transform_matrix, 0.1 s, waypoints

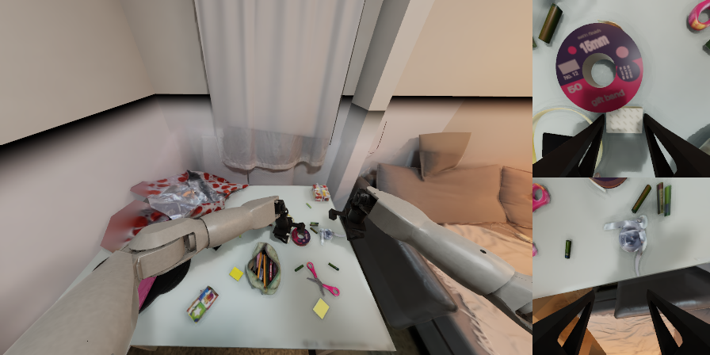R 569 -311 107, -1 1 -100, 97 -26 -1, 77. L 598 -43 13, -11 -28 -95, -92 38 -1, 56. Base. Camera 154 59 733, 79 0 -61, 1 -100 0
right matrix: 0.260 0.966 -0.006 0.569 0.966 -0.260 0.007 -0.311 0.005 -0.007 -1.000 0.107; gripper: 0.077
left matrix: -0.364 -0.925 -0.111 0.598 -0.880 0.381 -0.285 -0.043 0.305 -0.006 -0.952 0.013; gripper: 0.056
base: 0.000 0.000 0.000

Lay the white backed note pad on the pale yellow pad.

right matrix: 0.261 0.965 -0.002 0.570 0.965 -0.261 0.011 -0.311 0.010 -0.005 -1.000 0.108; gripper: 0.076
left matrix: -0.357 -0.927 -0.114 0.598 -0.883 0.375 -0.282 -0.043 0.305 0.000 -0.952 0.013; gripper: 0.046
